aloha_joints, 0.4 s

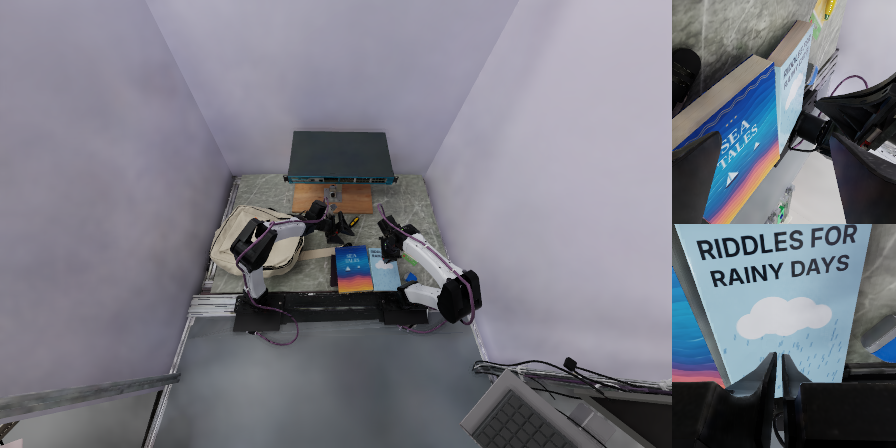R joints 23 67 47 -60 5 25, 161 -235 97, 19 -2 -98, -3 -100 1, 4. L joints -37 106 62 2 39 -60, 266 -65 113, 6 -85 -52, 4 -52 85, 80. Camera -180 12 975, 51 -3 -86, -2 -100 3
[-0.654, 1.856, 1.077, 0.032, 0.688, -1.044, 0.91, 0.410, 1.171, 0.812, -1.051, 0.096, 0.435, 0.05]

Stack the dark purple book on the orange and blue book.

[-0.645, 1.874, 1.103, 0.059, 0.728, -1.068, 0.91, 0.410, 1.171, 0.813, -1.051, 0.096, 0.435, 0.04]
